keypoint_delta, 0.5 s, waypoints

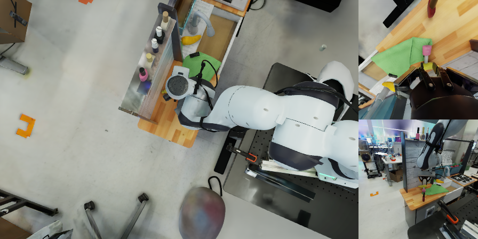R -9 1180 193, -1 99 11, -84 5 -55, 32. Camera 1259, 0 100 5, 100 0 0

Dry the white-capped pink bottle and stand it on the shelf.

R500557500493501500500500505
